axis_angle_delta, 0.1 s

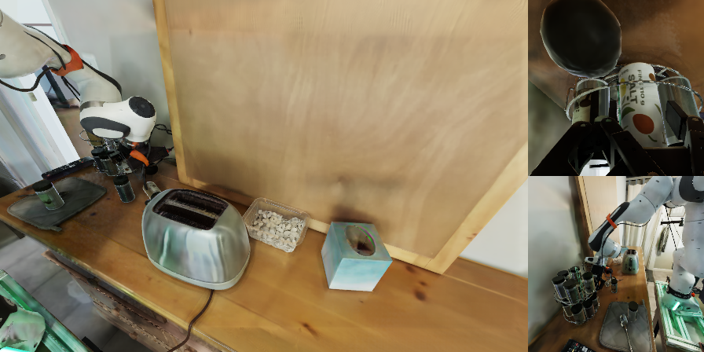R 513 231 70, 6 64 -77, -99 11 2, 54. Camera 107 -561 542, 74 34 -58, 46 -89 7

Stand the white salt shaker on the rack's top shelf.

position: 0.1 0.2 -0.2; rotation: -0.69 -0.72 -0.04 1.2; gripper: 5.4
